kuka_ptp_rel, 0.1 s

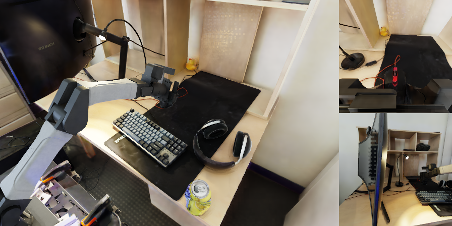R joints -5 147 125 -9 -6 -3, 676 -48 93, 86 3 -51, 3 -100 -1, 66. Camera 84 -471 621, 62 44 -65, 56 -83 -2

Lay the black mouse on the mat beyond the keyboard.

PTP_REL {A1 -0.50, A2 -0.50, A3 -2.46, A4 1.20, A5 0.05, A6 -0.03}
GRIP(45.4)
